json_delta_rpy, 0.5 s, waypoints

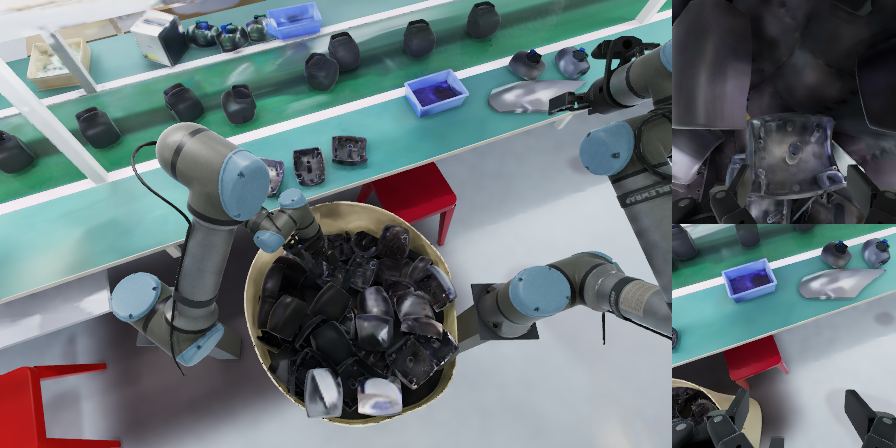R 367 -537 425, 47 0 -88, 0 -100 0, 88. L 194 39 -129, -36 -28 -89, 57 68 -45, 88. Camera -239 13 1098, 43 -1 -90, -1 -100 0

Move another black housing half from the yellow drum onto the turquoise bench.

{"left": {"position": {"x": -7.9, "y": -9.1, "z": -26.2}, "rotation": {"roll": -3.4, "pitch": 1.5, "yaw": 0.5}, "grip": 0.49}}
